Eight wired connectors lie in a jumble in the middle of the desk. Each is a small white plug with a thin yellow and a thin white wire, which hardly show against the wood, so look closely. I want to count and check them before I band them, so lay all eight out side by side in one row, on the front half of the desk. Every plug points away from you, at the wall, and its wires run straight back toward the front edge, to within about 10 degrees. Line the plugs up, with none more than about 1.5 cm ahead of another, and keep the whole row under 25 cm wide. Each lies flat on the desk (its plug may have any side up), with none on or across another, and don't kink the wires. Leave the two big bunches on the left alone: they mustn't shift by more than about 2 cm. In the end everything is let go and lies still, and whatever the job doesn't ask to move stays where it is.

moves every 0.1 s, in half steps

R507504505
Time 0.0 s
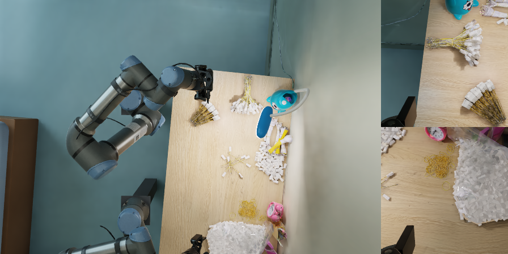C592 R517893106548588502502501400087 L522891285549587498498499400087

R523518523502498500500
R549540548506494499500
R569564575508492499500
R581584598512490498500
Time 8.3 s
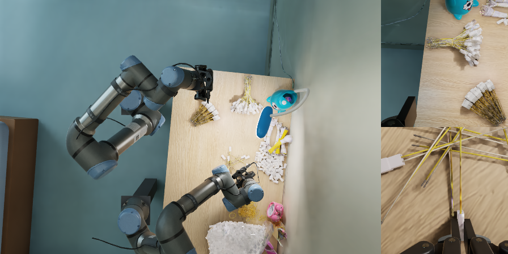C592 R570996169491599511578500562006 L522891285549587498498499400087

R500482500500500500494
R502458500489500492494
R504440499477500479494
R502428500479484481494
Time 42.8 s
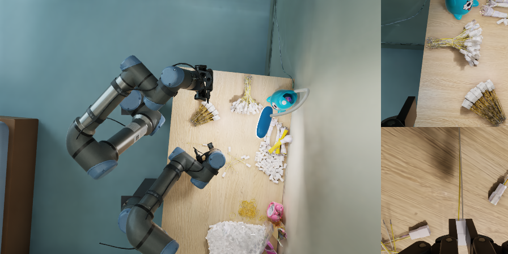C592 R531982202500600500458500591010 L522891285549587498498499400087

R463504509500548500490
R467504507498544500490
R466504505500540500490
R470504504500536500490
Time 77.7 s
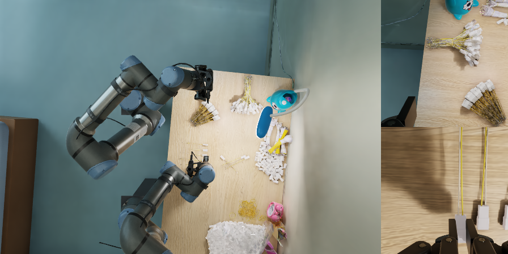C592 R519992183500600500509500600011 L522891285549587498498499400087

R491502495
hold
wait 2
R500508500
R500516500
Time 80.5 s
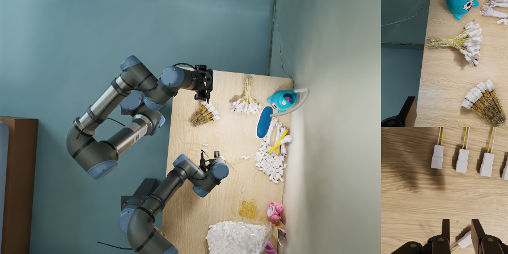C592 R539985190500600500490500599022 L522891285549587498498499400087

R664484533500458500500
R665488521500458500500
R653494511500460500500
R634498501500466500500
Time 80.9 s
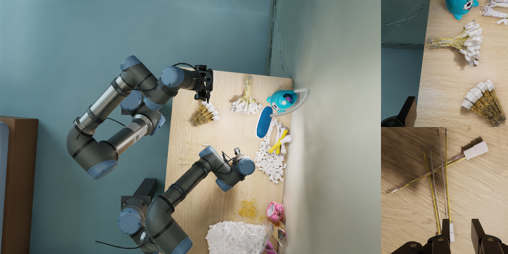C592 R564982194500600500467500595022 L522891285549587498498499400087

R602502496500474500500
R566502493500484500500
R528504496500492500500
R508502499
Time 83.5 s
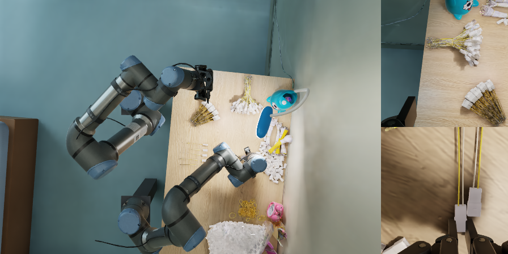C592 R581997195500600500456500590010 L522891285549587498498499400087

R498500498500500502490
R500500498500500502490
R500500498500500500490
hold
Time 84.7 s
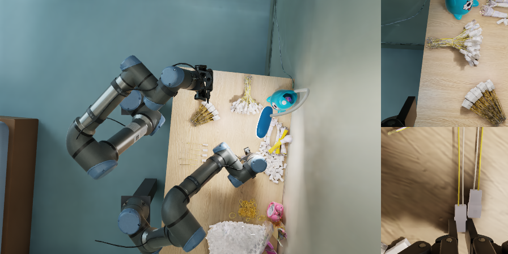C592 R580995195500600500456500590010 L522891285549587498498499400087

R502438502
R504426501
R502426502
R502452502
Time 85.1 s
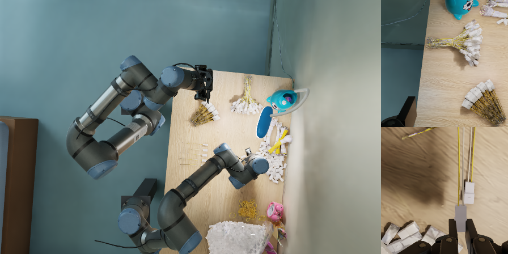C592 R580984195500600500456500590010 L522891285549587498498499400087

R502476502
R502496502
R502496502
R502496502
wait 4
R490500499500504500490
R465502497500510500490
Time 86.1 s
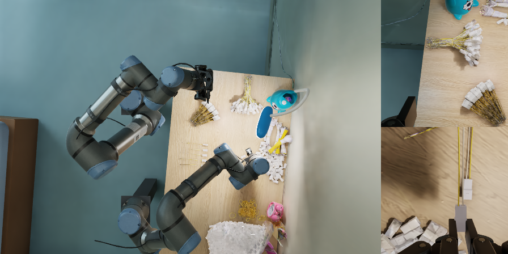C592 R580982195500600500457500590010 L522891285549587498498499400087

R426506492500520500490
R391512483500528500490
R361516473500536500490
R343522462500540500490
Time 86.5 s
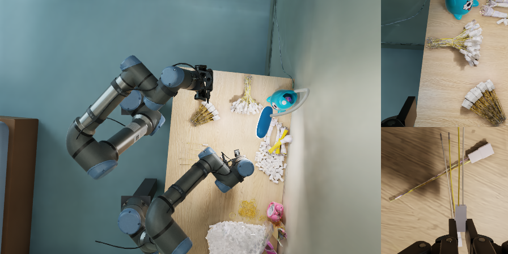C592 R560984192500600500474500597010 L522891285549587498498499400087

R333526451500542500490
R336528441500540500490
R347530435500538500490
R366528436500534500490
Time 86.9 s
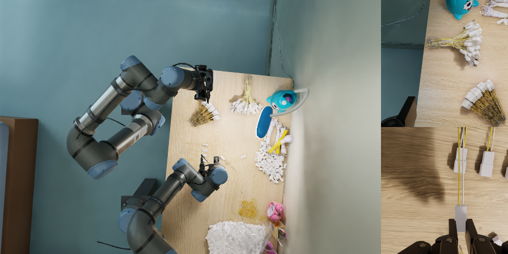C592 R532989181500600500498500600010 L522891285549587498498499400087

R395526446500528502490
R434516463500518502490
R469508482500508500490
R489502495
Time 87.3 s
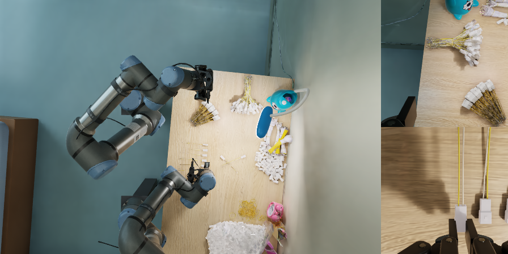C592 R521992175500600500509500600010 L522891285549587498498499400087

hold
hold
hold
R500510498
R500516500
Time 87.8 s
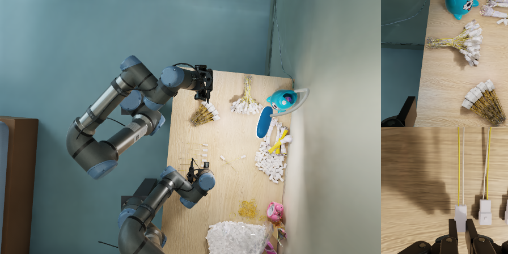C592 R520992175500600500509500600010 L522891285549587498498499400087

R500522500
R500522500
R500518498
R500514498
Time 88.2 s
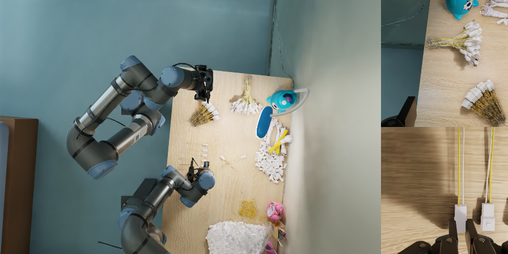C592 R520995175500600500509500600010 L522891285549587498498499400087

R498508498500500502514
R500506498500500502512
R498504498500500500512
R500502500
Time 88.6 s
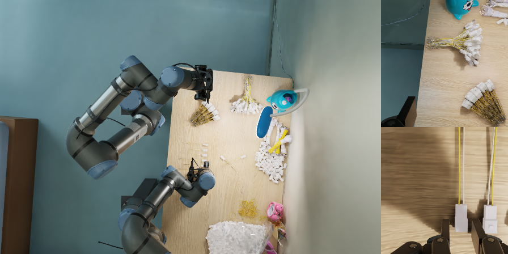C592 R520996175500600500509500600023 L522891285549587498498499400087

R500492500
R500482500
R500460500
R502446502
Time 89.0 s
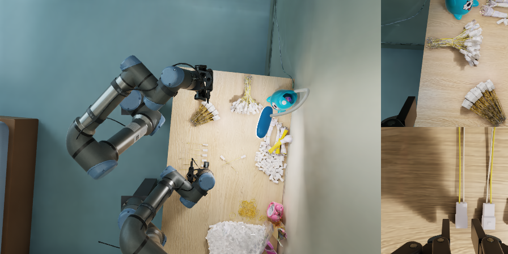C592 R520994175500600500509500600022 L522891285549587498498499400087

R502458502
R502482502
hold
hold
R511498507500496500500
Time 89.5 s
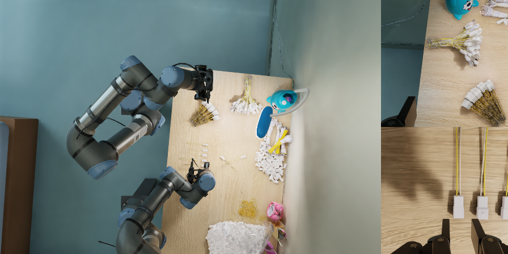C592 R520988175500600500509500600022 L522891285549587498498499400087

R544490524500488500500
R588482548500476500500
R631476566500466500500
R656478571500460502500
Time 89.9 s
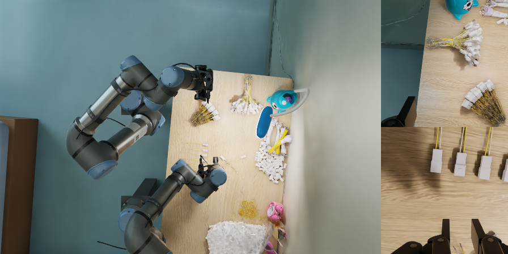C592 R533985182500600500496500600022 L522891285549587498498499400087

R671480567500456502500
R667488555498458500500
R654494543498460500500
R623498527498468500500
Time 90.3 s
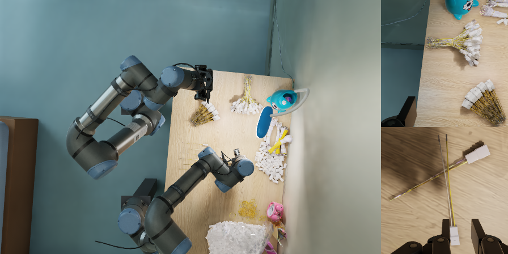C592 R566982194500600500468500595022 L522891285549587498498499400087

R579500515500478500500
R535502505500492500500
R508502501
hold
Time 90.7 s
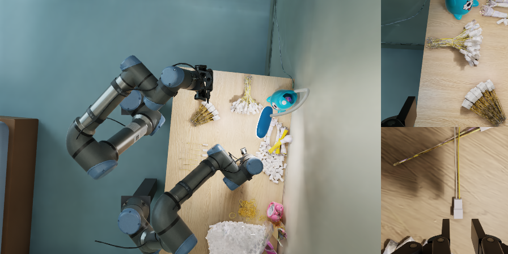C592 R573982195500600500462500593022 L522891285549587498498499400087

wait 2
R500514500
R500524502
R500534502500498500500
R500534502
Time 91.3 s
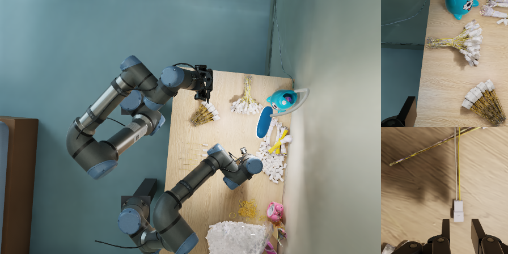C592 R574986195500600500462500592022 L522891285549587498498499400087

R498534502
R500534502
R498534500
R498536500
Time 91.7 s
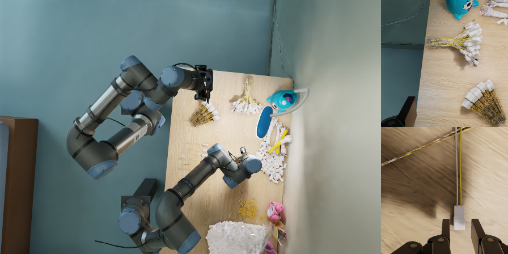C592 R574992195500600500461500592022 L522891285549587498498499400087

R498530500
R500526500
R500518500
R498514500
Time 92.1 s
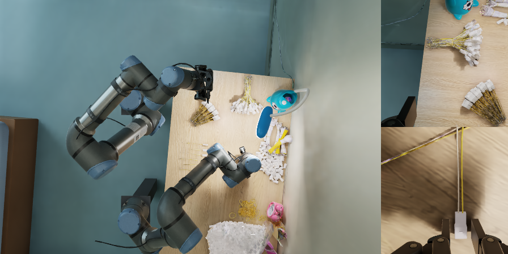C592 R574996195500600500461500592022 L522891285549587498498499400087

R498508500
R498506500
R498504500500498500494
R498504500500498500494
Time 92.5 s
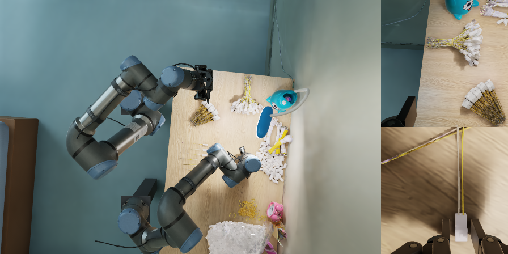C592 R574996195500600500461500592020 L522891285549587498498499400087

R500502500500498500478
R500500500500500500483
R500500500500500500484
R500500500500500500490
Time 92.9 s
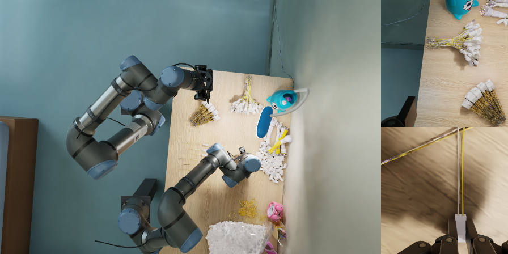C592 R573997195500600500461500592010 L522891285549587498498499400087

R500500500500500500490
R500500500500500500490
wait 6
R500490500
R500482500
R500458502
R502438502
R502426502
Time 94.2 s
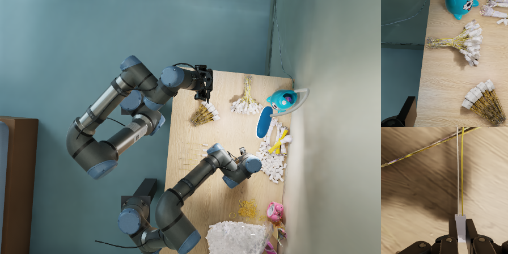C592 R573991195499600499461500592010 L522891285549587498498499400087

R502426502
R502452502
R502476502
R502496500
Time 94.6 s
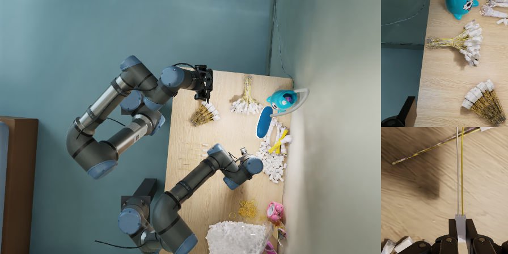C592 R573983195500600500461500592010 L522891285549587498498499400087

R502496500
R502496500
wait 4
R492500497500502500490
R466502491500508500490
R430506480500518500490
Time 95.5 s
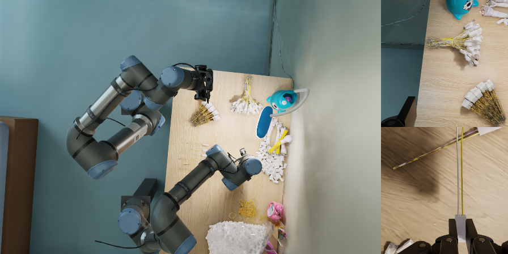C592 R572982195500600500462500593010 L522891285549587498498499400087

R396512466500526500490
R372516454500532500490
R354522440500536500490
R345526431500538500490
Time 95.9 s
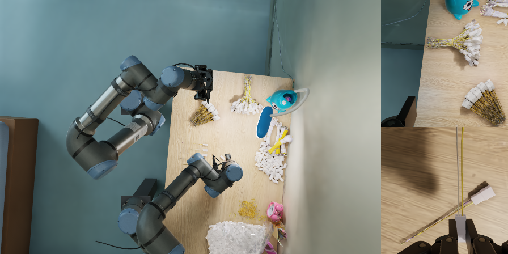C592 R548985185500600500483500599010 L522891285549587498498499400087

R346530423500538500490
R355530422500534502490
R374530425500530502490
R400526439500524500490
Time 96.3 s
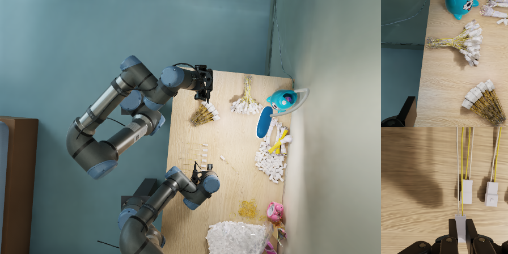C592 R525990173500600500502500600010 L522891285549587498498499400087

R436518461500516500490
R471508482498506500490
R493504493
R498502498
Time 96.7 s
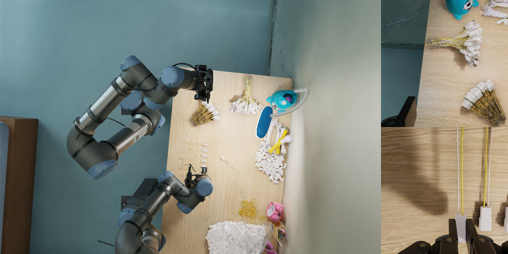C592 R517992168500600500509500600010 L522891285549587498498499400087

hold
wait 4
R498510498
R500516498
R500520498
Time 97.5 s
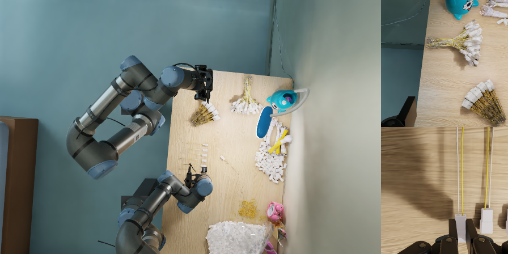C592 R517993168500600500509500600010 L522891285549587498498499400087

R500520500
R500516498
R500514498
R500508498500500500514
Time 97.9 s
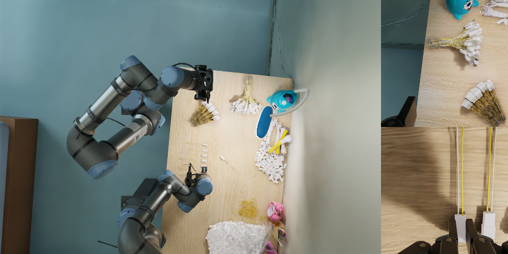C592 R517996168500600500509500600010 L522891285549587498498499400087

R498506498500500500512
R498502498500500500512
hold
R500492500
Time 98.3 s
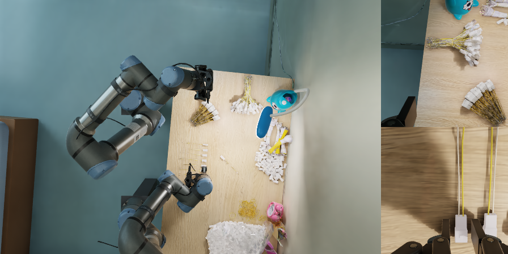C592 R517996168500600500509500600022 L522891285549587498498499400087

R500482500
R500460500
R502444500
R502456502502454500500
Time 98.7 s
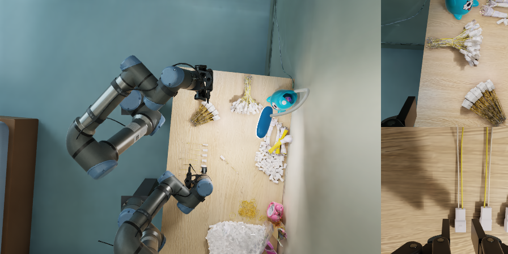C592 R517990168500600499506501600022 L522891285549587498498499400087

R502480502502406500500
R500500500500370500500
R500500500500370500500
R500500498500372500500
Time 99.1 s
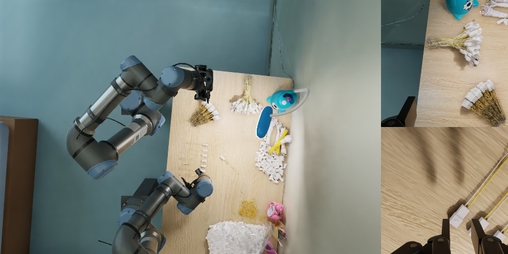C592 R517988168500600500437500578022 L522891285549587498498499400087

R500500500500370500500
R500500500500370500500
R500500500500370500500
R500500500500370500500
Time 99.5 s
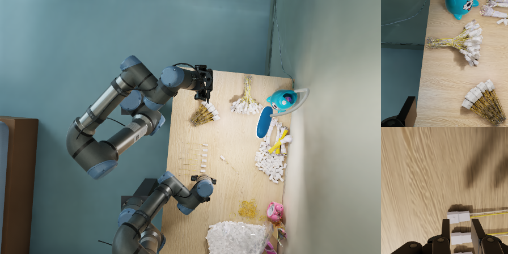C592 R517988168500600500400500507022 L522891285549587498498499400087

R500500500500372500500
R502500500500418500500
R502500500500464500500
hold
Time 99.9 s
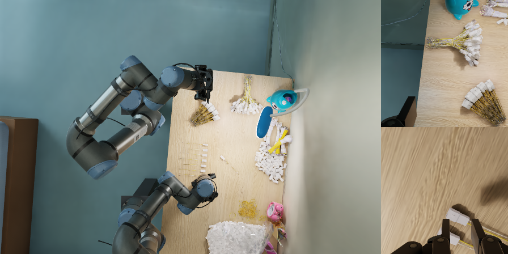C592 R517988168500600500408500462022 L522891285549587498498499400087

hold
hold
R514496512500496500500
R544486542500484500500
R584476581500470500500
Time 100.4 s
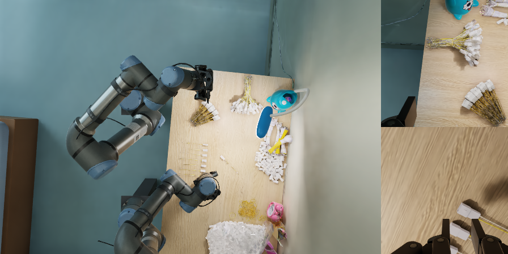C592 R520988170500600500409500459022 L522891285549587498498499400087

R615472609500458500500
R621476614500454500500
R607482598500458500500
R572490566500472502500
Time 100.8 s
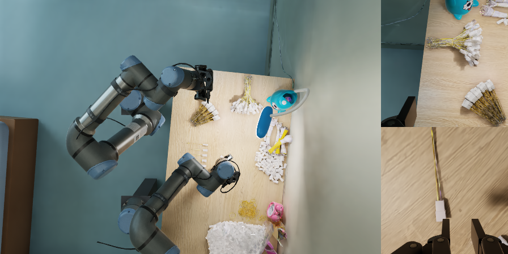C592 R540983190500600500423500436022 L522891285549587498498499400087

R534496529500486502500
R507500507
hold
hold
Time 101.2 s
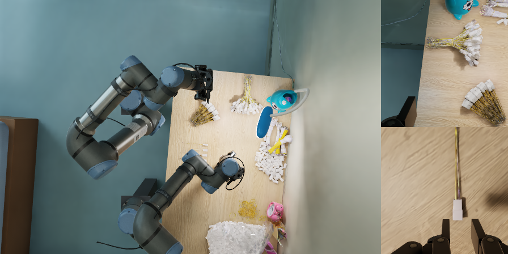C592 R545982194500600500427500432022 L522891285549587498498499400087

hold
R498512500
R498524500
R500532502
R500534502
R498534502
